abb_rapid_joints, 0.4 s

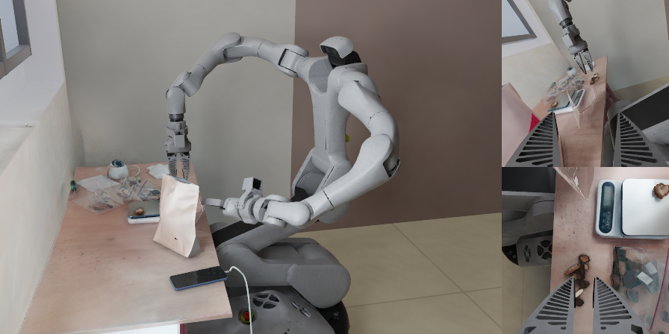R joints 32 -61 -139 -104 38 -33 50, 229 -297 68, 3 13 -99, 99 -14 1, 33. L joints 57 74 60 -90 -33 -43 -41, 196 106 118, 22 -92 -32, -89 -5 -46, 103. Base. Camera 664 1619 834, -34 -88 -34, -93 36 0
T_ROB_R: MoveAbsJ [32.4,-60.6,-138.6,-103.8,38.5,-33.4,50.0], vmax, fine, tool0;
T_ROB_R: g_MoveTo 32.7;
T_ROB_L: MoveAbsJ [57.1,74.2,60.2,-89.5,-33.3,-42.7,-40.7], vmax, fine, tool0;
T_ROB_L: g_MoveTo 102.8;
Set_base [0.0,0.0,0.0];

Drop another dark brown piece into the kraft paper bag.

T_ROB_R: MoveAbsJ [32.2,-60.1,-138.9,-103.7,38.1,-33.7,50.0], vmax, fine, tool0;
T_ROB_R: g_MoveTo 33.4;
T_ROB_L: g_MoveTo 104.1;
Set_base [-0.1,0.0,0.0];
